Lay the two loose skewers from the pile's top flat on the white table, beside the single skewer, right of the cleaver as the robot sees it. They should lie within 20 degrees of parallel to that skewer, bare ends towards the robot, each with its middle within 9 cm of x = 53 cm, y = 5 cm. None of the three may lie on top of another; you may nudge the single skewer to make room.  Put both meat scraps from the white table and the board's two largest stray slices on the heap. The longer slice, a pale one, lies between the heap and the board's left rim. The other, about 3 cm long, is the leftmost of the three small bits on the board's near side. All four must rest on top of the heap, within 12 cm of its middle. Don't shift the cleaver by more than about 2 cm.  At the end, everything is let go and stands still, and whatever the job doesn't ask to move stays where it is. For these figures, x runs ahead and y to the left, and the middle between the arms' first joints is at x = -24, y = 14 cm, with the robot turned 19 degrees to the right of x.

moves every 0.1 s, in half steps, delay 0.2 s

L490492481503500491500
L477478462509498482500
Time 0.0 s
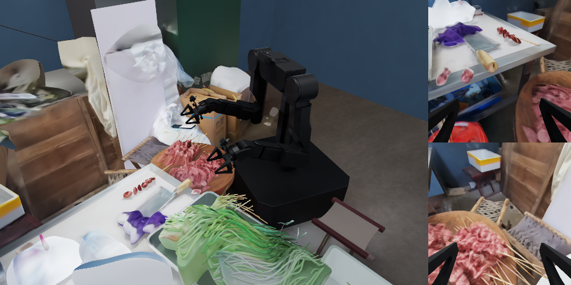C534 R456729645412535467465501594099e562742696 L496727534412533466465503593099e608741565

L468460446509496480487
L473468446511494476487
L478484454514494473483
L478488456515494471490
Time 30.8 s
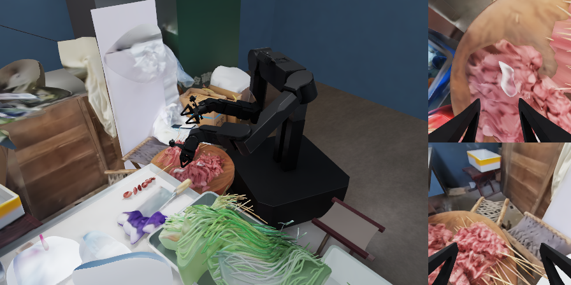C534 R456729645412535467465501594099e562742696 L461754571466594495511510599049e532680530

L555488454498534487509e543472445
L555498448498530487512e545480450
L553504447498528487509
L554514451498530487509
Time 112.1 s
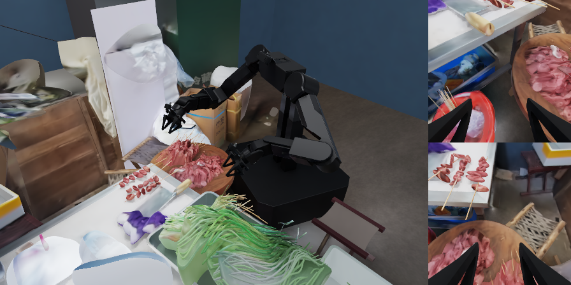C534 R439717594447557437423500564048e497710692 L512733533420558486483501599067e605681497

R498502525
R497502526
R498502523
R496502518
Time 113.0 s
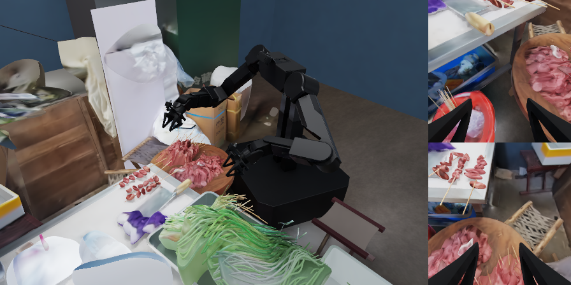C534 R439716598447557437423500564048e498710696 L512733533420558486483501599067e605681497

R499504504
hold
hold
hold
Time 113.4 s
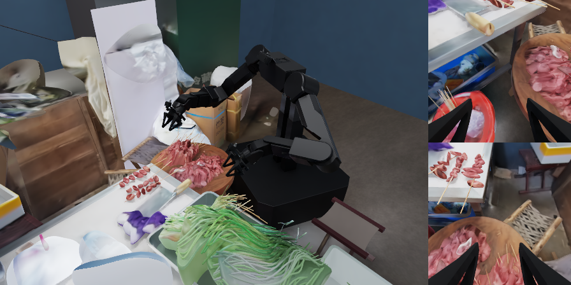C534 R438717600447557437424500565048e499710697 L512733533420558486483501599067e605681497

hold
hold
hold
hold
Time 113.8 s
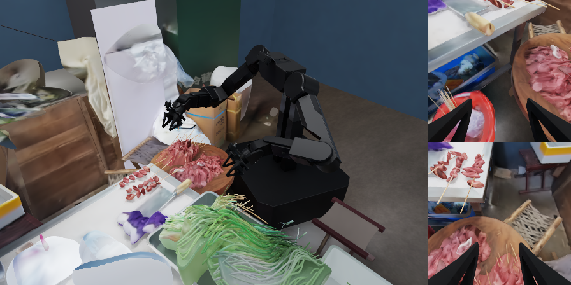C534 R438717600447557437424500565048e499710697 L512733533420558486483501599067e605681497

hold
hold
hold
hold
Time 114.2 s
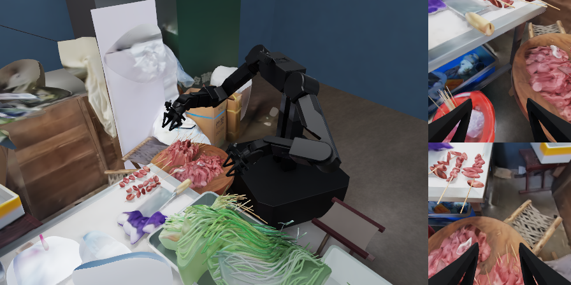C534 R438717600447557437424500565048e499710697 L512733533420558486483501599067e605681497

hold
hold
hold
hold
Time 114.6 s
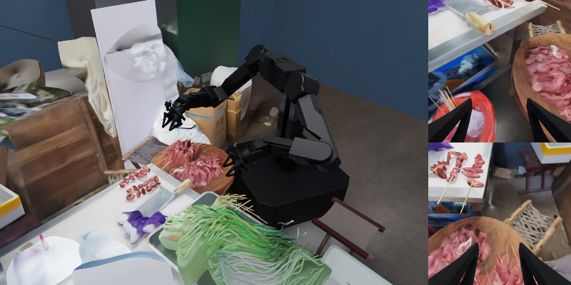C534 R438717600447557437424500565048e499710697 L512733533420558486483501599067e605681497

done
